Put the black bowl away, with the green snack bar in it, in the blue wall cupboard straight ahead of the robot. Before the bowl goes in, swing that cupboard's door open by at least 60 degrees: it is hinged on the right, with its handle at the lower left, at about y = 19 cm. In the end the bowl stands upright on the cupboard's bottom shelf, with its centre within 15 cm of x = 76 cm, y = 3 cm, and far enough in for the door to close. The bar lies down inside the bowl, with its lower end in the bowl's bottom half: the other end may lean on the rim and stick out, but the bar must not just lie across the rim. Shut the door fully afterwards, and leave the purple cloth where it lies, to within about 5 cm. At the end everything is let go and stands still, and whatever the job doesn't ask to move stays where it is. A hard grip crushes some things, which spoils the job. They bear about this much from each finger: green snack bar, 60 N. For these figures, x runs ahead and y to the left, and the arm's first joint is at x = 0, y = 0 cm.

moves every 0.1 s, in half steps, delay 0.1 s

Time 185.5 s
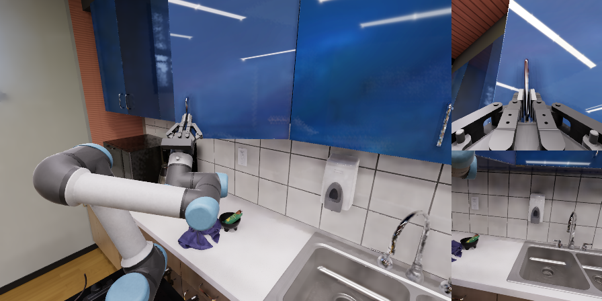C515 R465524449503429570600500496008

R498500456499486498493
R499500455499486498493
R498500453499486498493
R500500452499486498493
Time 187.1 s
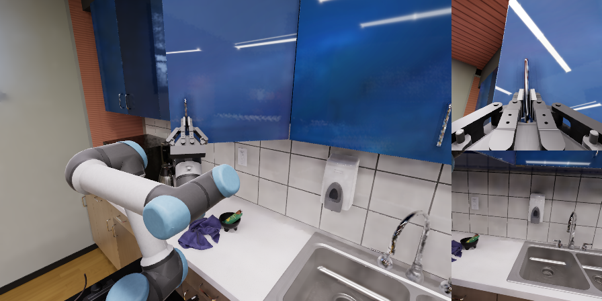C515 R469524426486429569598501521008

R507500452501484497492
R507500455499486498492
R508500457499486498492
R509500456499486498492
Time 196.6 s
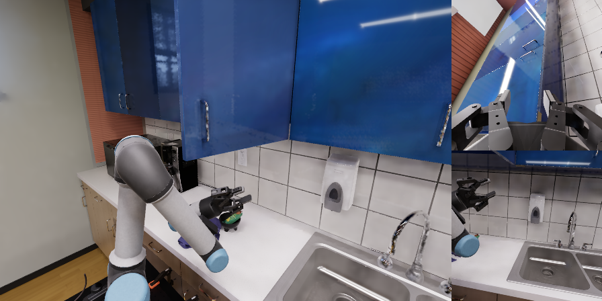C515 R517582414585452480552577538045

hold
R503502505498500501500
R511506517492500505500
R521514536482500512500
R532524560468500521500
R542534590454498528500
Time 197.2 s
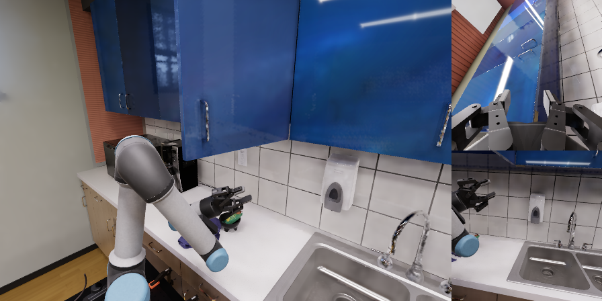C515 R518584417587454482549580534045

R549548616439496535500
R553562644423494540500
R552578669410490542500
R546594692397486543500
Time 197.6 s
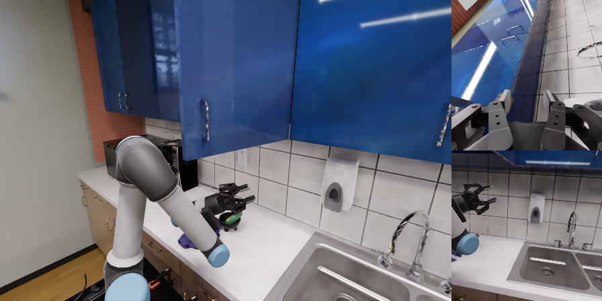C515 R525591434594467497533594506045

R535608708387482542500
R520624723376476540500
R502638732369470537500
R495610680398474526500
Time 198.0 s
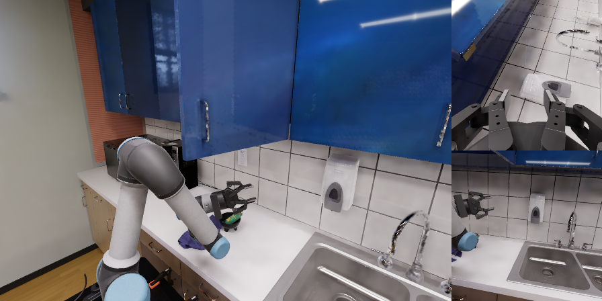C515 R528603457598485515519592467045

R480620682395468522500
R462630684392462517500
R444648696381456515500
R424664702373448513500
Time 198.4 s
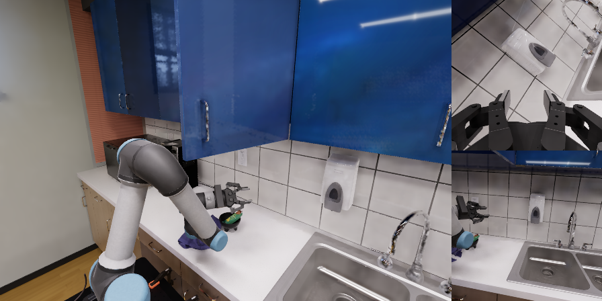C515 R524621482594508533519566427045

R436628656401458509500
R424632647402454506500
R413634638404450503500
R398642637401444502500
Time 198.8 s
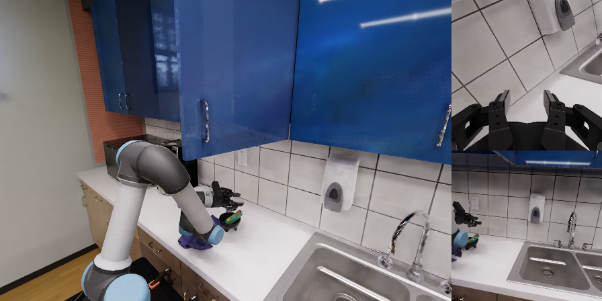C515 R515638501586528542534530411045

R388646632402440499500
R385640617406442499500
R390628599415444498500
R402610580428450496500
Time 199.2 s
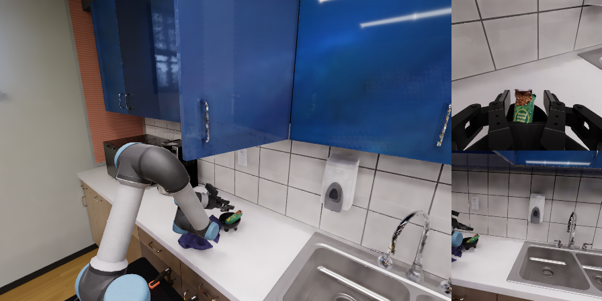C515 R503653514576545547553499415045

R419588562443460496500
R440564544460470497500
R461540528476480499500
R479522516486490500500
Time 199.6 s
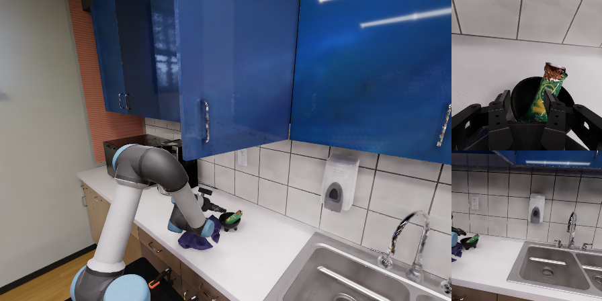C515 R494664521569555547566480427045

R489510509493494500500
R497504507
R500502504
hold
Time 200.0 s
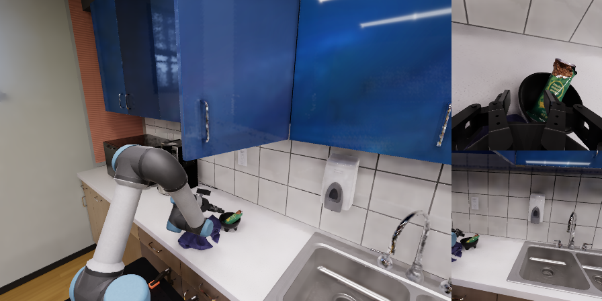C515 R492665522568556547567477430045

hold
hold
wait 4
R507508503500502500482
R510514508500500500482
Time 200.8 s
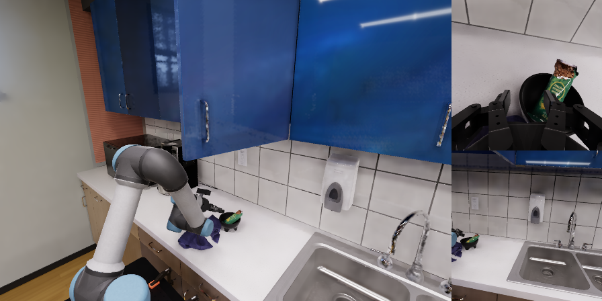C515 R492665523568556547568477430045

R515520512500500500482
R516524514
R516524514500500500493
R516522514
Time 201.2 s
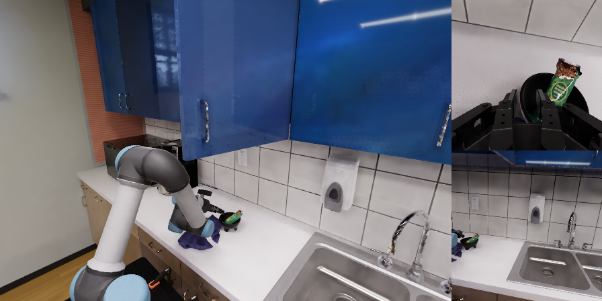C515 R494668524568556547568477430027

R514520510
R511518510
R509518506
R508516505
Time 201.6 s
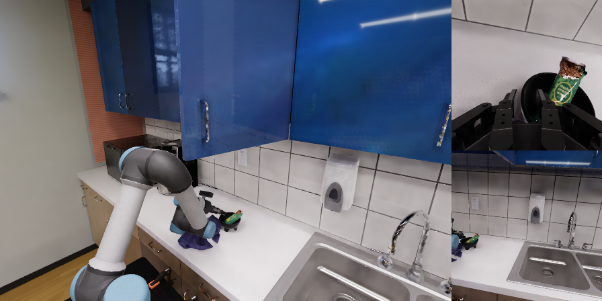C515 R495670525568556547568477430027

R506516506
R505516504
R505514504
R505512504
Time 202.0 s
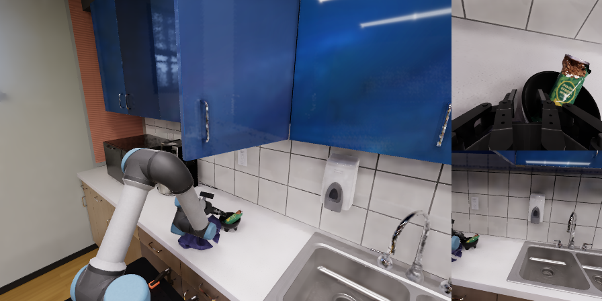C515 R496672526568556547568477430027

R505512504
R504510502
R504510502
R504508502
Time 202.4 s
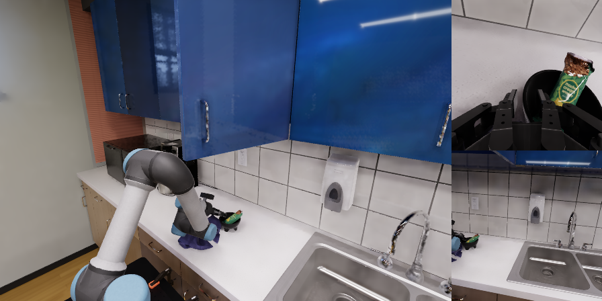C515 R496674526568556547568477430027

R504508502
R504506502
R504506502
R504506502
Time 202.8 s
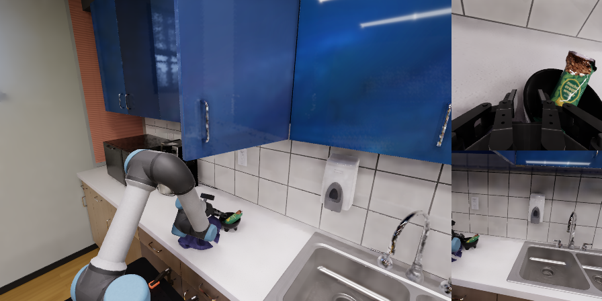C515 R497675527568556547568477430027

R503508501
R503508501
R503508501
R504508502
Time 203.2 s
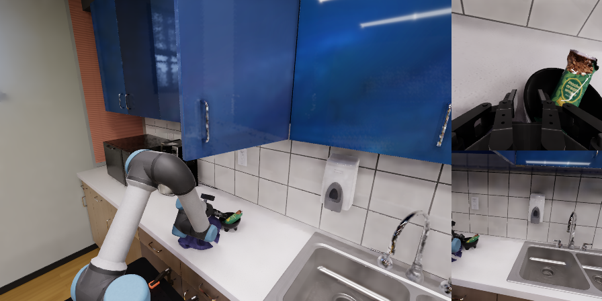C515 R497676527568556547568477430027

R504506502
R503504501
hold
hold
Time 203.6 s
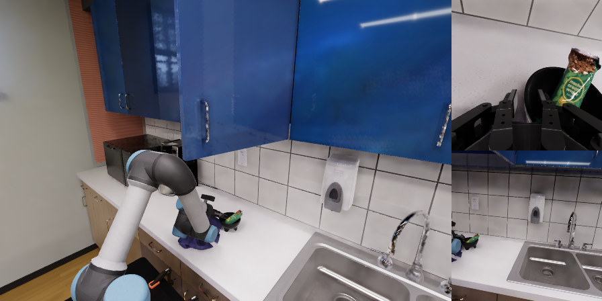C515 R497676527568556547568477430027

hold
hold
R500500500500500500473
R500500500500500500473
R500500500500500500473
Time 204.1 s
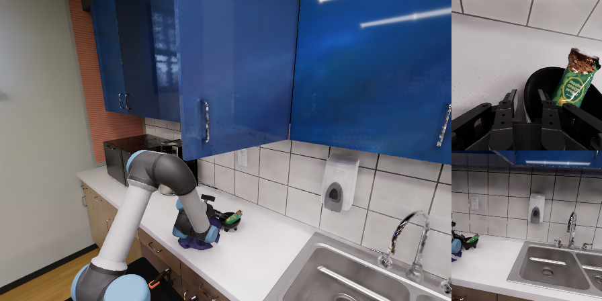C515 R497676527568556547568477430027

hold
R500500500500500500485
R500500500500500500489
R500500500500500500489
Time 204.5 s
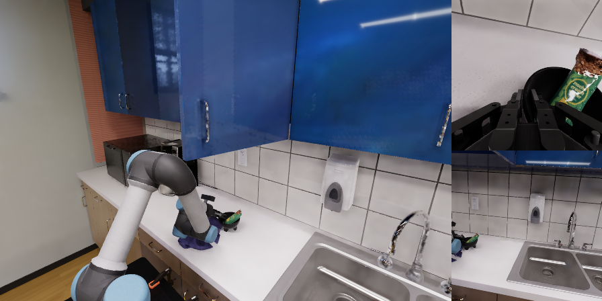C515 R497676527568556547568477430011

R500500500500500500489
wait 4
R500488500
R500476500
R500464500
R500454500
R500462500
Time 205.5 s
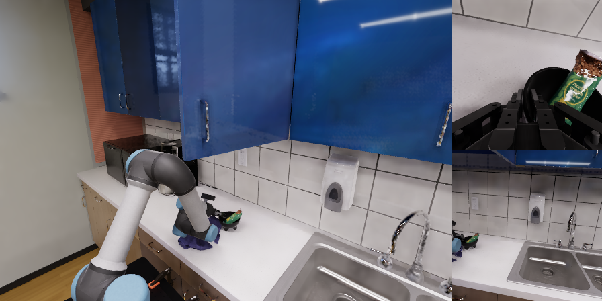C515 R497673527568556547568477430010

R500470500
R499480498
R499486498
R499490498
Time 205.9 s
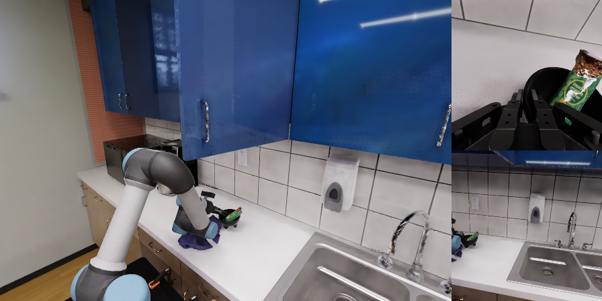C515 R497671527568556547568477430010

R499492498
R499494498
hold
hold
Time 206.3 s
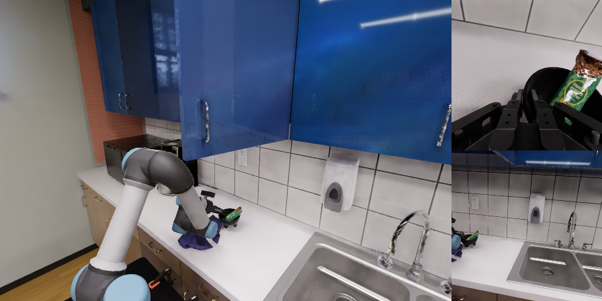C515 R497670527568556547568477430010

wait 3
R500494504
R503474508
R505440516
R509398525502500499490
